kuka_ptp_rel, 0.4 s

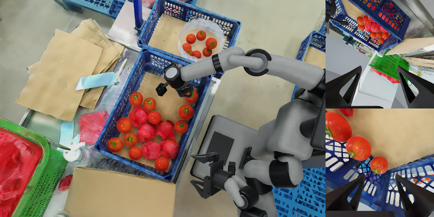R joints -93 -2 -99 -47 44 73 -87, 423 -59 335, -45 2 -89, 66 -67 -35, 76. L joints 47 68 126 -141 26 -38 -87, 279 266 552, 78 1 -63, -35 83 -43, 89. Camera 366 327 1448, 10 -23 -97, -92 -40 0

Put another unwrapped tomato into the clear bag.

R: PTP_REL {A1 2.92, A2 3.46, A3 3.28, A4 -4.49, A5 6.84, A6 3.40, A7 11.29}
R: GRIP(77.4)
